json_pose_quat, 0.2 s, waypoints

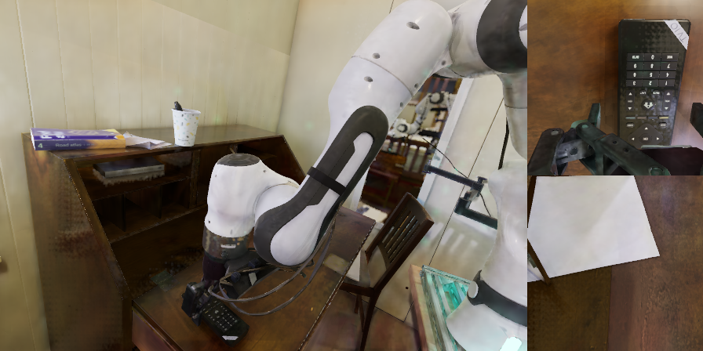R 539 213 13, 4 -1 -100, 28 96 0, 88. Camera 341 588 474, 33 -89 -32, -91 -39 16
{"arm": {"position": [0.539, 0.213, 0.013], "rotation": [0.021, 0.143, 0.990, -0.003], "gripper": 0.088}}

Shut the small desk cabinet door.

{"arm": {"position": [0.541, 0.200, 0.066], "rotation": [0.022, 0.142, 0.990, -0.002], "gripper": 0.087}}
